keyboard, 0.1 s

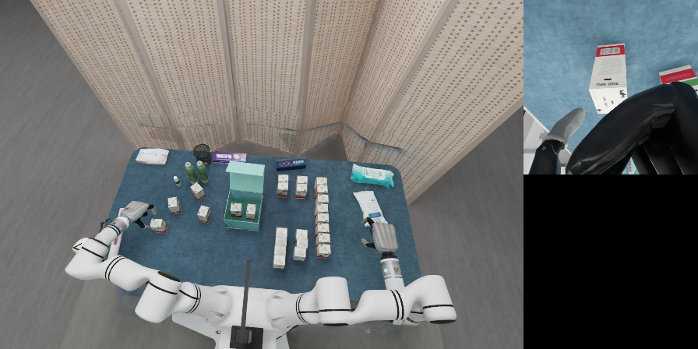R 404 1054 358, -55 73 40, 6 -45 89, 56, tips -23 90 129, -32 141 135, -30 88 80, -45 93 66, -61 88 57. L -500 1200 463, 45 89 -10, 18 3 98, 55, tips -4 83 134, 11 134 144, 18 90 83, 33 90 74, 51 91 69. Camera 1317, 0 86 51, 100 0 0

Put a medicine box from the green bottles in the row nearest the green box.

L> f7 w1 z8
